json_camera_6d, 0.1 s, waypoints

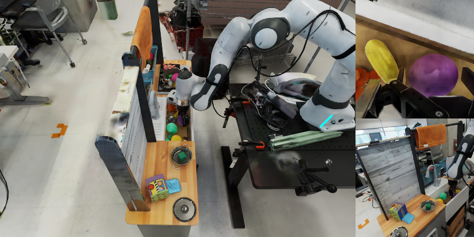R 29 14 1241, -1 64 77, 31 73 -61, 85. Camera 895, 1 -64 -77
{"arm": {"position": [0.029, 0.014, 1.241], "rotation": [0.949, -0.236, 0.209, 0.315, 0.730, -0.607], "gripper": 0.085}}

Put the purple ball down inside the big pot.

{"arm": {"position": [0.027, 0.014, 1.241], "rotation": [0.949, -0.224, 0.220, 0.313, 0.731, -0.607], "gripper": 0.085}}
